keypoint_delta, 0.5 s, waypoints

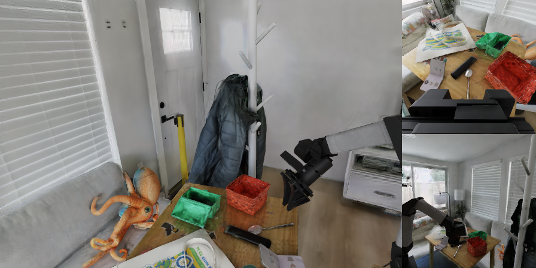R 264 537 662, -75 64 -14, -18 1 98, 25. Camera 623, -2 36 93, 100 6 0

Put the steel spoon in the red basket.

R492569496488484496488486505
